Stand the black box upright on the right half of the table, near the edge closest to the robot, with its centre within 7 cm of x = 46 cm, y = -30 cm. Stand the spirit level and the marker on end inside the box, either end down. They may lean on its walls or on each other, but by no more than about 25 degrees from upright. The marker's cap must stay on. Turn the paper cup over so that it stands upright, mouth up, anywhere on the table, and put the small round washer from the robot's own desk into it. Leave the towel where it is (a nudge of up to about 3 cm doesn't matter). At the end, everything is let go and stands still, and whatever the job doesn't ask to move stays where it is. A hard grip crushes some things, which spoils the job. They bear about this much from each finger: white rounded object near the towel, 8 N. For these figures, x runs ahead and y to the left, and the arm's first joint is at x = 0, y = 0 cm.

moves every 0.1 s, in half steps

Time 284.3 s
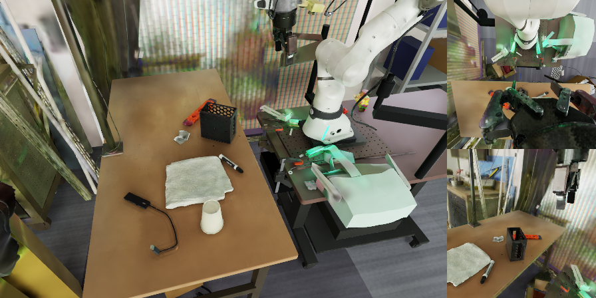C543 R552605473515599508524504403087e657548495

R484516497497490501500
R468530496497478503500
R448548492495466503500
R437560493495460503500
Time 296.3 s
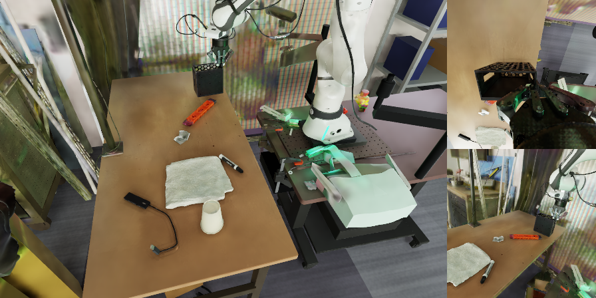C543 R497657557499600497595502532006e583536498

R476528517507500498494
R476526515507500498494
R477520514507498498494
R479520514506498500494
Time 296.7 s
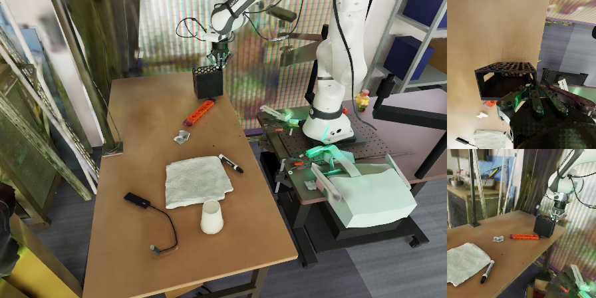C543 R496661558500600498595501532006e580537498

R479520514
R479526512
R482526511507500498494
R482526509507500498494
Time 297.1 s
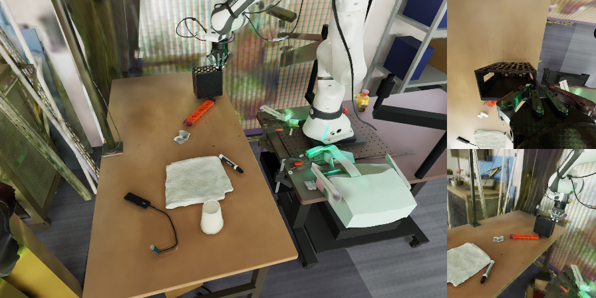C543 R496661558498600497595502532006e580538498

R482524509508500496494
R482520509505500497494
R482514509
R482508511
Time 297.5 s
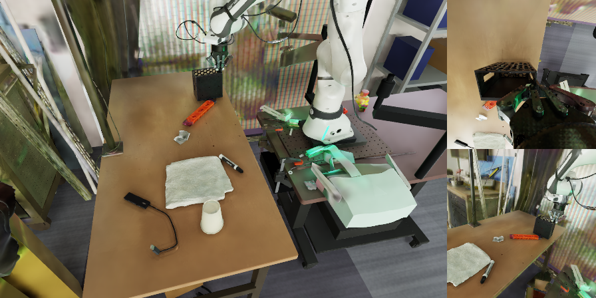C543 R496664558499600498595501531006e578538497

R482504509
R484502510
R489500507
R494500506
